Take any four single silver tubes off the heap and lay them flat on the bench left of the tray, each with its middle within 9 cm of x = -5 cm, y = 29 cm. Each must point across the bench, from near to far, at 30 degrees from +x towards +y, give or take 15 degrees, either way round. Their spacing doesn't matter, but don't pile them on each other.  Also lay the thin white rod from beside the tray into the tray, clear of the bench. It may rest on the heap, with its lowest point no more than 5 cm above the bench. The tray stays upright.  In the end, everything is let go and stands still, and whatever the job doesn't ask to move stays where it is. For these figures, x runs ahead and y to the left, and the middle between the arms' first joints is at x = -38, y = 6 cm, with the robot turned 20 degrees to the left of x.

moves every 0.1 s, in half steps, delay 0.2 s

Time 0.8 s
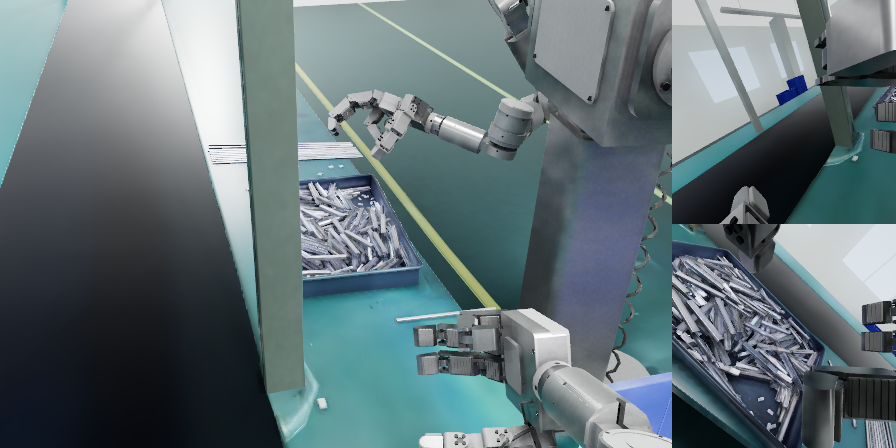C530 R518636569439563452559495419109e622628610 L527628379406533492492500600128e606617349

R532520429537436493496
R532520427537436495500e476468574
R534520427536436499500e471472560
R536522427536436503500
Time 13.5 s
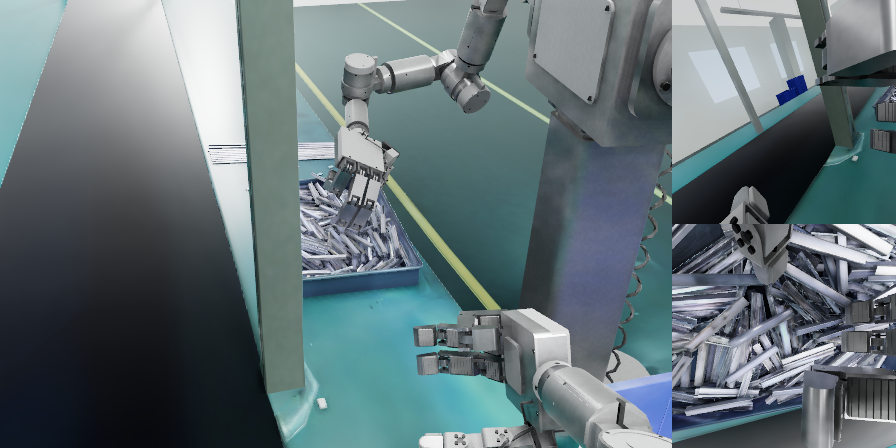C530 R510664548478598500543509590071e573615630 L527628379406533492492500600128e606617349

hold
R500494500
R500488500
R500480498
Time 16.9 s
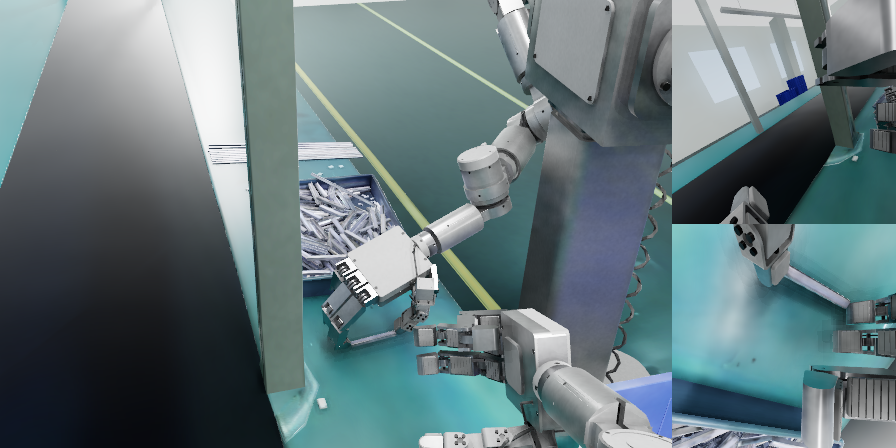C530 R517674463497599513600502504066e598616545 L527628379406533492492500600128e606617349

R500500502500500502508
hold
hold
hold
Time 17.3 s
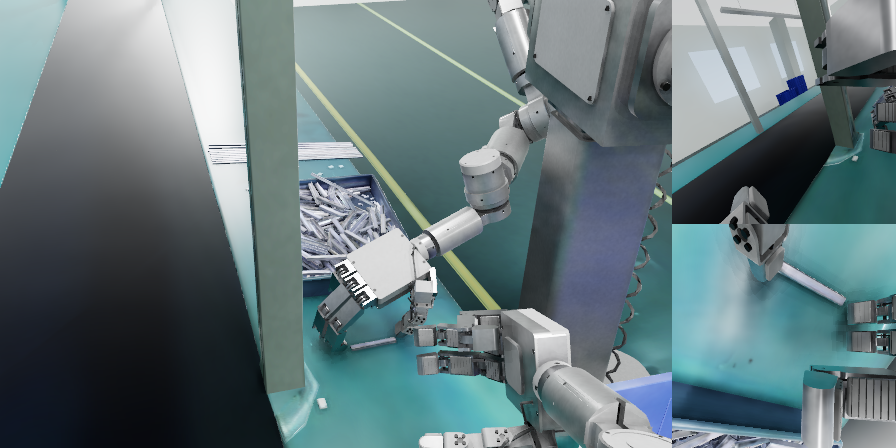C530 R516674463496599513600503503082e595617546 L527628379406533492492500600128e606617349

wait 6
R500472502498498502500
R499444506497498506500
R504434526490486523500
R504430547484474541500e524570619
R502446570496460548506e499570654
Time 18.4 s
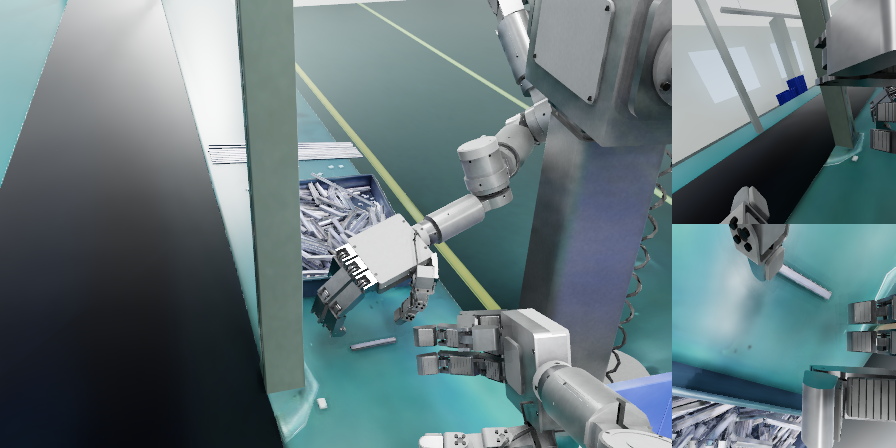C530 R515665465489599511599510506083e599620551 L527628379406533492492500600128e606617349

R499460586508448551506
R492468590516440542506
R488478593527438536505
R486486587526434522505e338438677
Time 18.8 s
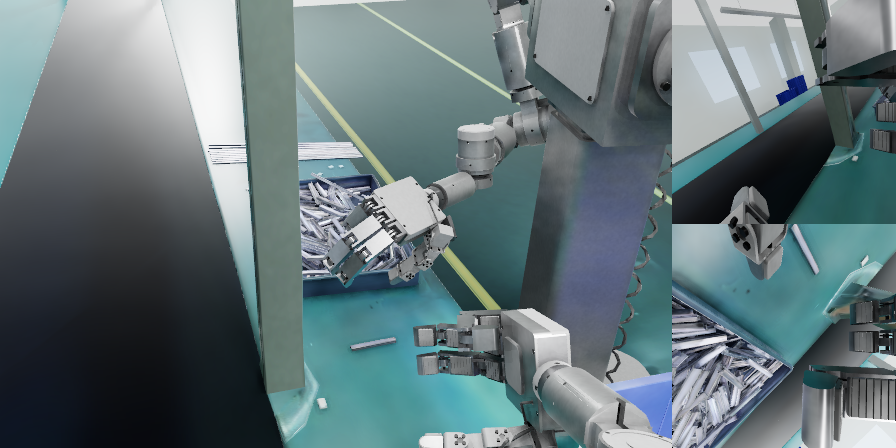C530 R516654480455590500583542537088e596631582 L527628379406533492492500600128e606617349

R482492587531432519500
R478494586531436515500
R479496578529438511500e421430549
R482500567526442506500
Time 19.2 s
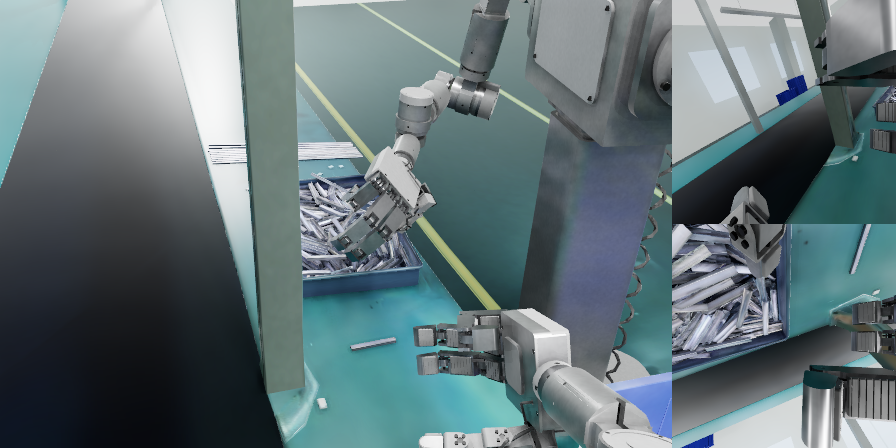C530 R512650499442581491545541579092e567620615 L527628379406533492492500600128e606617349

R485502559524446502500
R486504549520454500500
R488506541516460497500
R493514534512466497500
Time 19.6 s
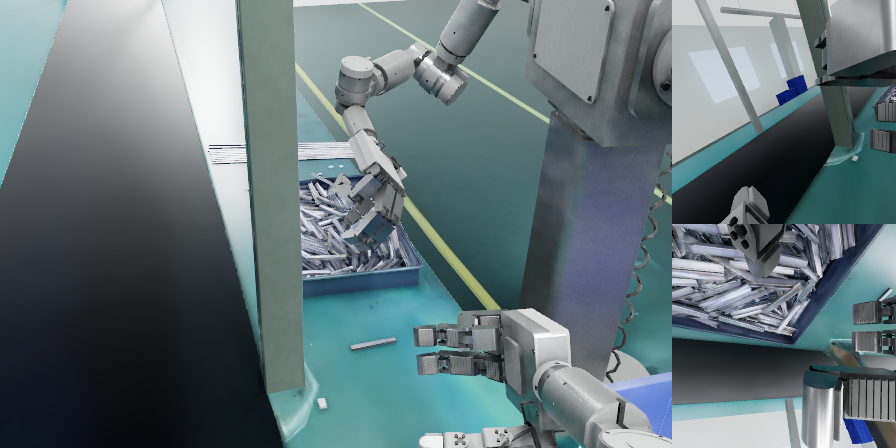C530 R509651514446582482505525597093e551607619 L527628379406533492492500600128e606617349

R492520527510472497500
R495524516506482499500
R500524504502492498500
R500514500
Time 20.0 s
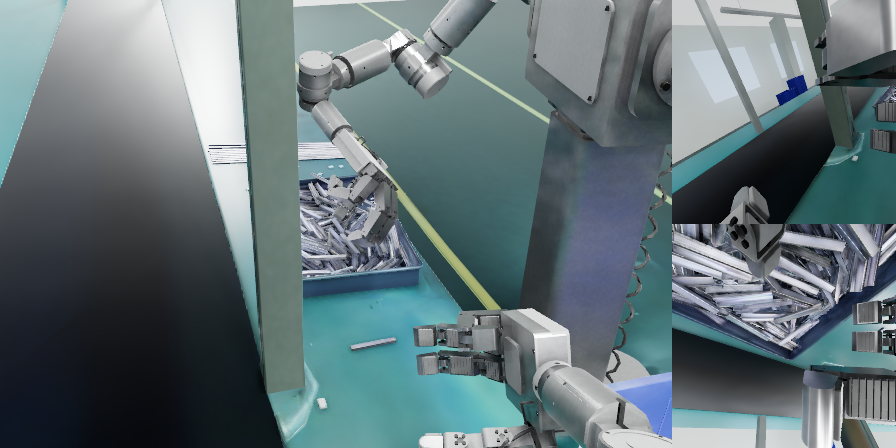C530 R507655521452585477483516597093e542599611 L527628379406533492492500600128e606617349

hold
hold
hold
hold
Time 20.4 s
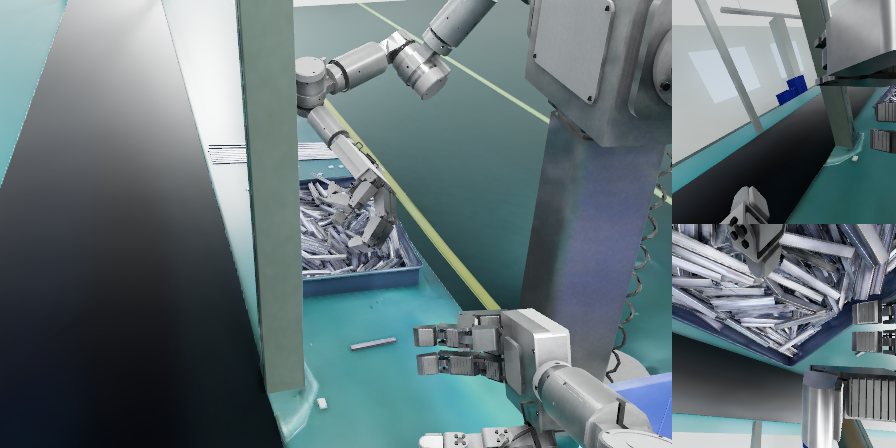C530 R507658521453585477481515597093e540599607 L527628379406533492492500600128e606617349

R500504500498500502491
R498510498496500502491
R498514498
R502518500
R500516500
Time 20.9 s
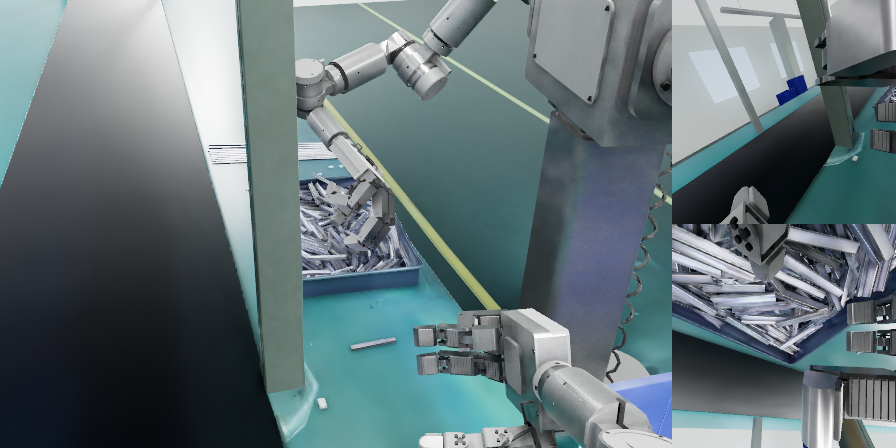C530 R506659521452584476481517597082e540599607 L527628379406533492492500600128e606617349

R500516500
R500512500
R500508500
hold
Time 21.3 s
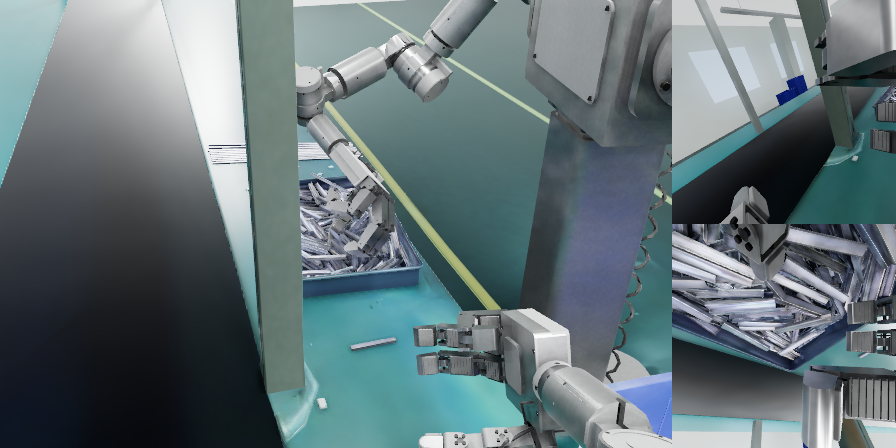C530 R506662521452584475481517597082e541600605 L527628379406533492492500600128e606617349

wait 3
R502502502
R504502504
R502502502498500498491
R500502500498498498491
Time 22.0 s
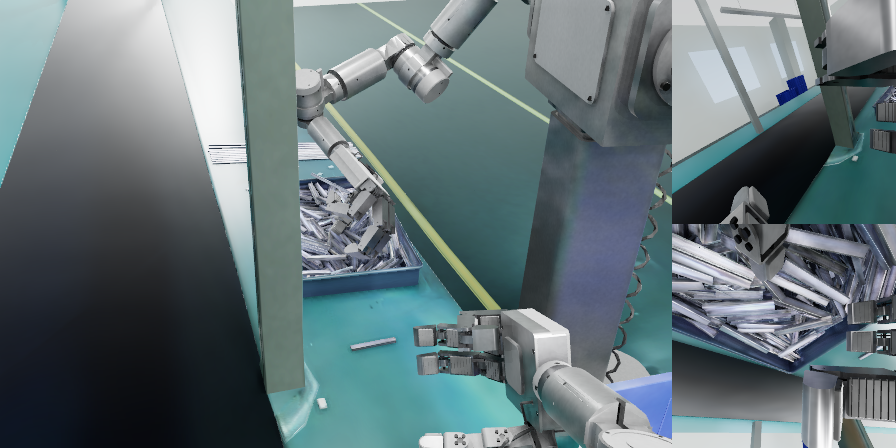C530 R506663521452584475480517597082e541600604 L527628379406533492492500600128e606617349

R498502500498498500492
R500504500496498500491
hold
R500500500500500500505
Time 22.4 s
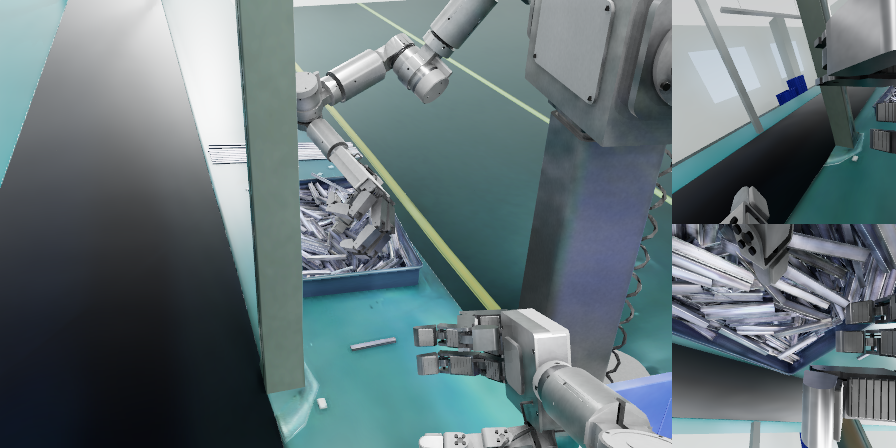C530 R506663521453584473480519596067e540600603 L527628379406533492492500600128e606617349

R500494500
R500488502
R500482502
R500476500
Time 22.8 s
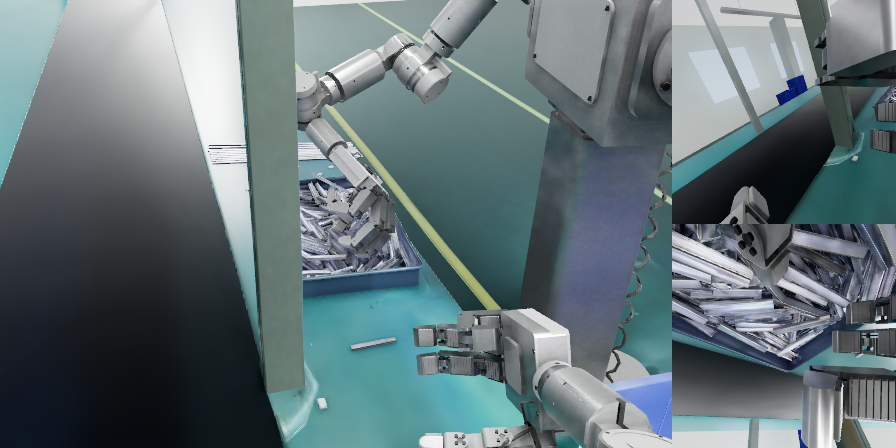C530 R506662521453584472479520596066e540600603 L527628379406533492492500600128e606617349

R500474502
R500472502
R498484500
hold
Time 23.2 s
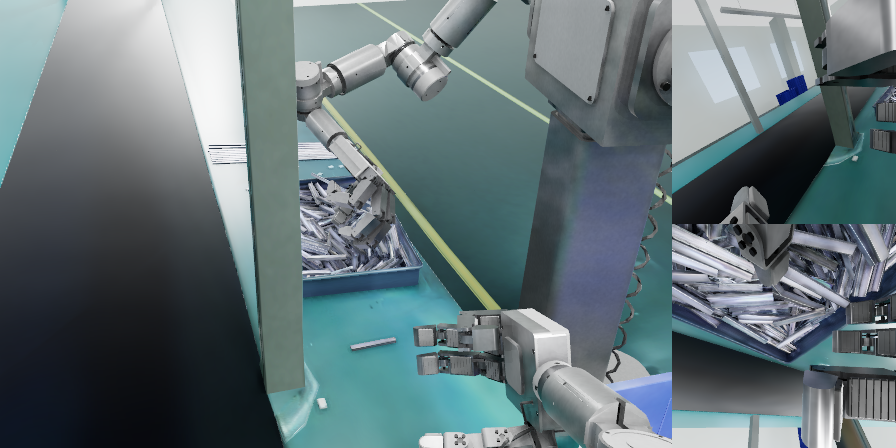C530 R506657521453584472479520596064e540599606 L527628379406533492492500600128e606617349

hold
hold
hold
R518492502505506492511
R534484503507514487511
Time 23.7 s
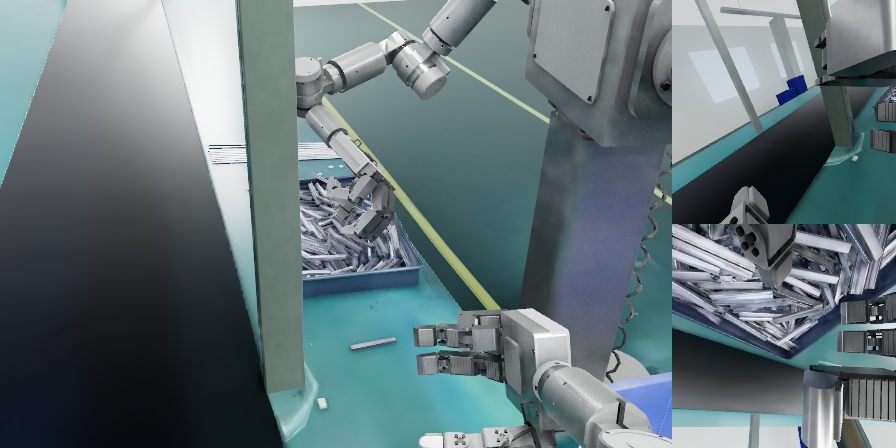C530 R506656521453584472479520596063e541599608 L527628379406533492492500600128e606617349

R542492506507516485521
R547504508510518481518
R540508505509516485514
R532512505507512489509
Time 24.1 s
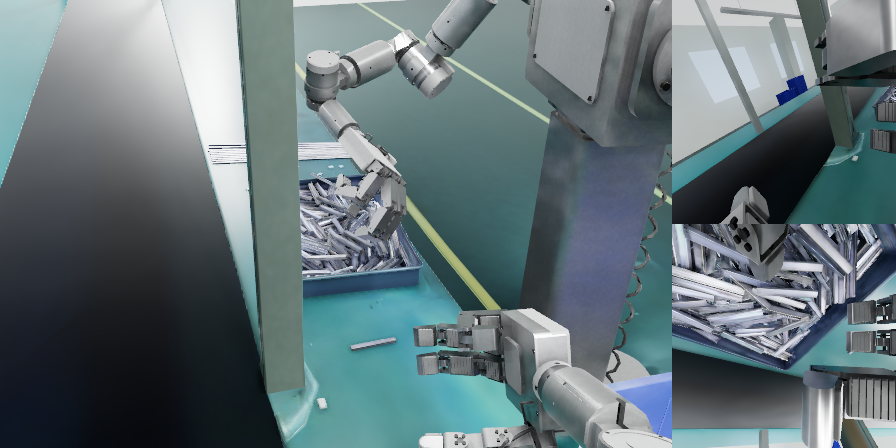C530 R514654521461590482491516598085e545601616 L527628379406533492492500600128e606617349

R520516504503508492500
R508518503
R504510500
hold
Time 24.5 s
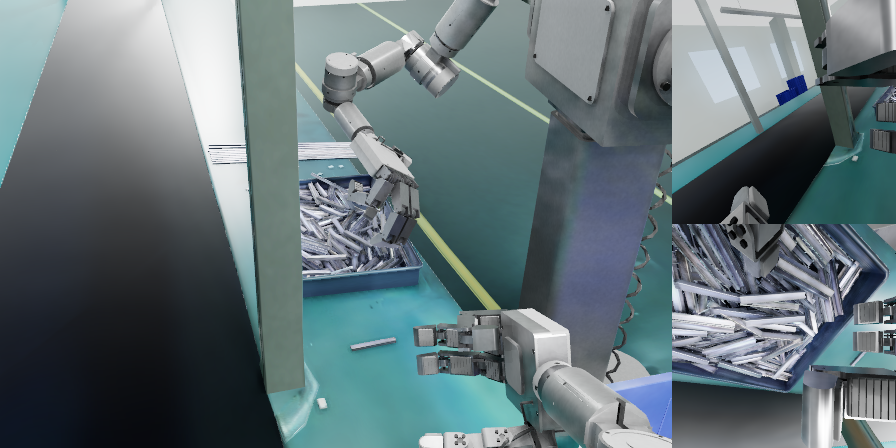C530 R520657522467594488500512599095e548603621 L527628379406533492492500600128e606617349

hold
hold
hold
R500506502502500498488
R502514504504500498488
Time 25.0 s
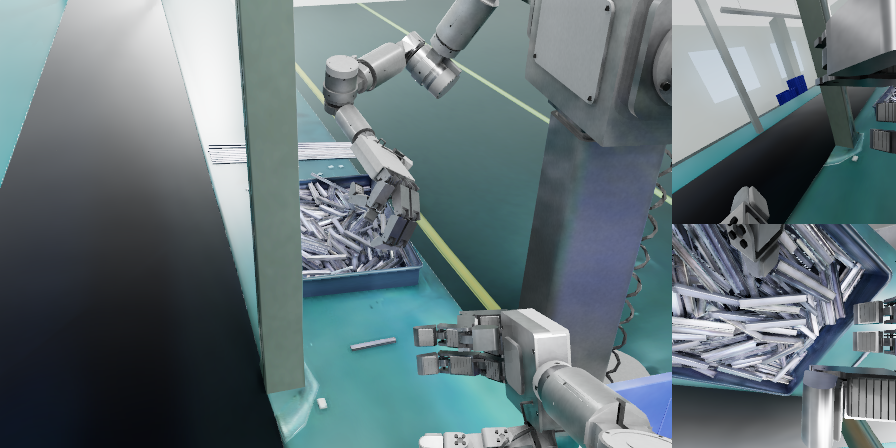C530 R520658522467594489500512599095e549603621 L527628379406533492492500600128e606617349

R500518502
R500518500
R500516500
R502516500
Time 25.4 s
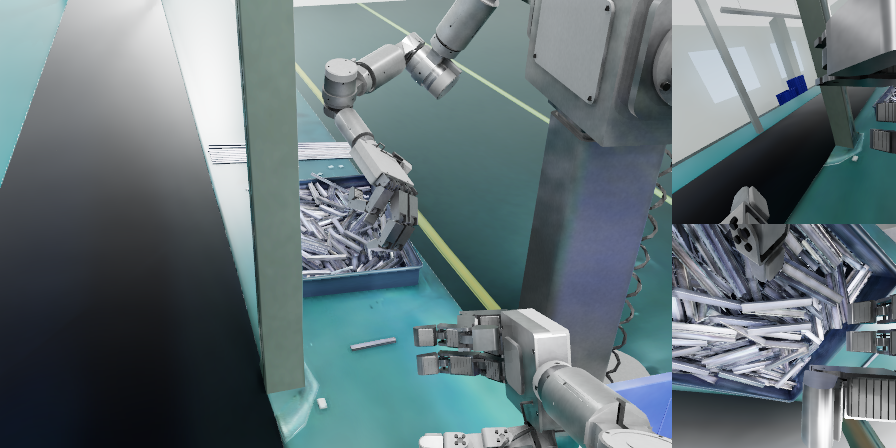C530 R520661523468594490501510599082e549604620 L527628379406533492492500600128e606617349

R502514500
R500510500
R498504500
Re506508497
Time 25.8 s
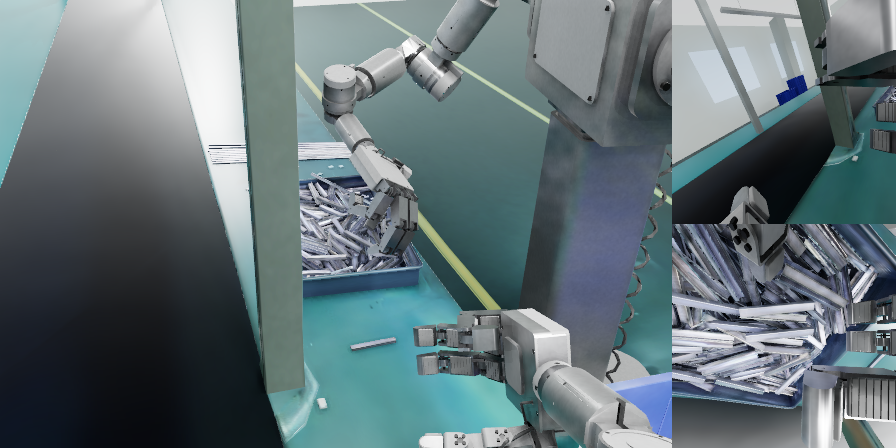C530 R520663523468594490501511599081e549605619 L527628379406533492492500600128e606617349

Re508508499
hold
hold
hold
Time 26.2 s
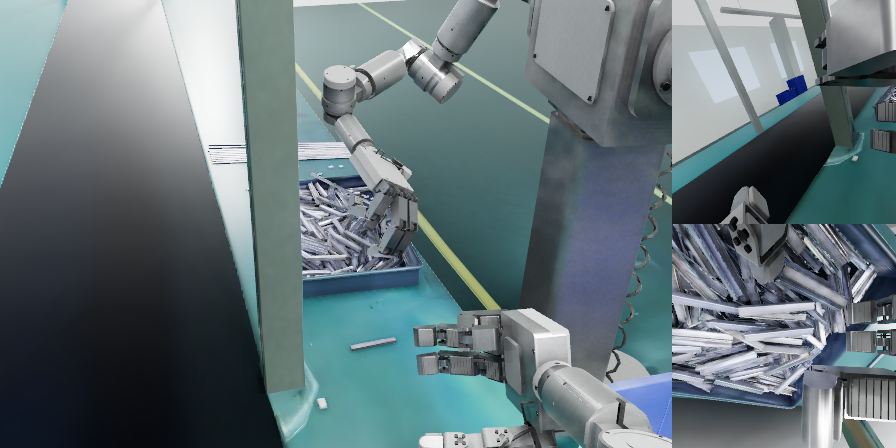C530 R520663523468594490501511599080e550606618 L527628379406533492492500600128e606617349

R502500498508502505500
R504498496513502507500
R502498498508500505492
R500502502500500502492
R500502500498500500492e510514495
